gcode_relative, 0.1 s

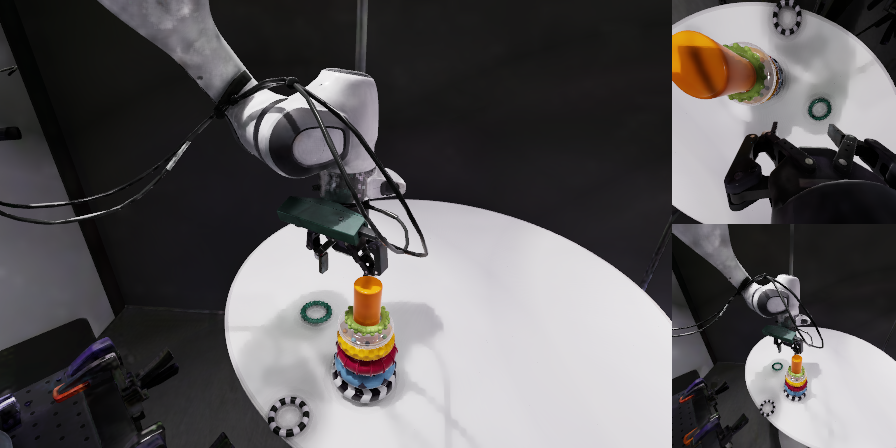R 553 -122 110, -1 0 -100, -22 98 0, 88. Camera 193 -486 503, 60 64 -48, 73 -68 0

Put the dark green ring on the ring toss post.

G91 G1 X-2.3 Y7.0 Z-8.2 A0.1 B-0.1 C0.1 S88.0
